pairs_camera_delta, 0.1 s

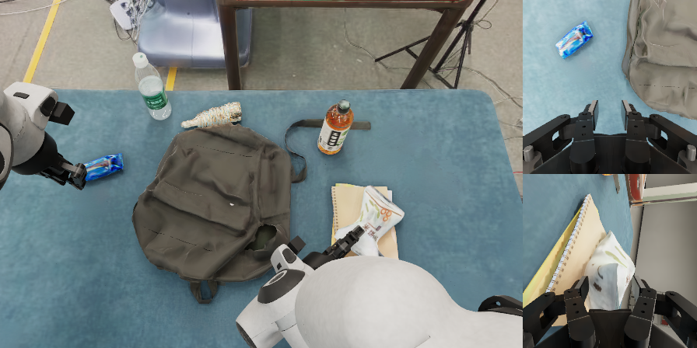R 207 148 797, 71 -44 55, 25 -57 -78, 55. L -361 10 649, 0 38 92, 97 23 -10, 30. Camera 876, 0 -39 -92

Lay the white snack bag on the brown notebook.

R: position x=+1 y=+2 z=-1 rotation rx=-0.3 ry=-0.1 rz=-0.1 grip=-1 | L: position x=+0 y=+0 z=+0 rotation rx=+0.0 ry=+0.0 rz=+0.1 grip=+1
